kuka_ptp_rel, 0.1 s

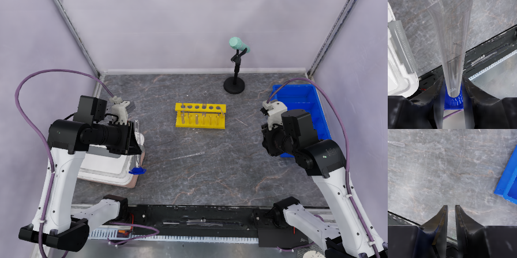R joints 22 53 72 -64 -2 -1, 200 -216 265, 64 30 -71, 42 -91 0, 11. L joints -10 63 87 -86 24 -2, 159 204 289, 34 -49 -80, -32 -86 39, 19. Camera -154 -13 967, 50 4 -87, 3 -100 -4

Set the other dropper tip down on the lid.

R: GRIP(11.2)
L: PTP_REL {A1 5.02, A2 -0.76, A3 0.23, A4 0.87, A5 2.81, A6 2.74}
L: GRIP(0.0)
